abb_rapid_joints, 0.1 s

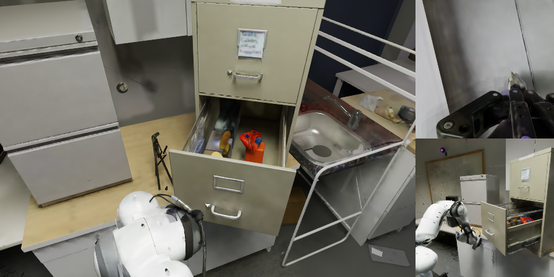R joints 6 39 4 -114 -132 146 63, 677 72 -107, 77 -26 -59, -55 21 -81, 0. Camera -53 4 929, 75 -23 -63, -30 -95 -1
MoveAbsJ [6.2,38.8,4.0,-114.4,-132.1,145.8,63.1], vmax, fine, tool0;
g_MoveTo 0.0;

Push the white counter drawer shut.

MoveAbsJ [6.3,38.8,3.8,-114.4,-132.1,146.0,63.1], vmax, fine, tool0;
